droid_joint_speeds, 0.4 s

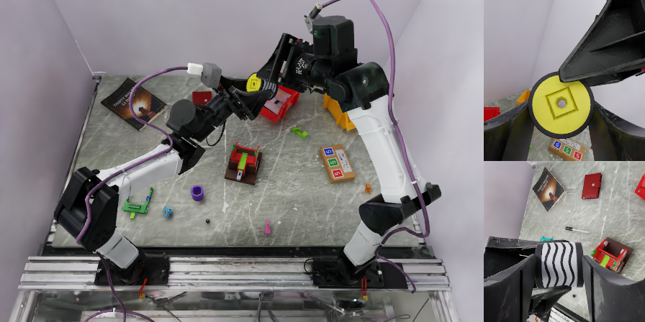R joints 30 98 128 -57 -5 35, 361 -57 419, 72 52 -45, 24 -80 -54, 53. L joints -38 88 61 51 14 -24, 350 -35 391, 56 -72 41, -83 -47 29, 55. Camera -200 28 953, 52 -3 -85, 0 -100 3

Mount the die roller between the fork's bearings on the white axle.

[0.00, -0.02, -0.04, 0.03, 0.00, 0.01, 0.87, 0.00, 0.01, 0.00, 0.00, 0.00, 0.00, 0.84]
